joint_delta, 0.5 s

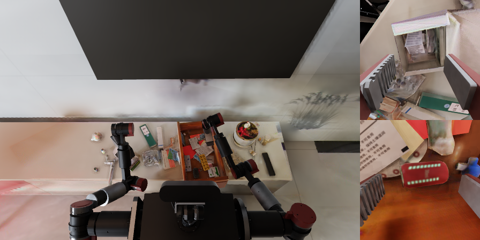R joints 158 -108 -101 -38 -11 98 -79, 550 -153 79, 25 -18 -95, 96 15 22, 70. L joints -123 -111 95 -105 24 139 -132, 402 347 136, -1 2 -100, 71 70 1, 47. Camera -102 19 1236, 57 1 -82, 0 -100 -1

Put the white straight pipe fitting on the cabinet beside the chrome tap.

R500500500500500500500499 L527446529463552515451501
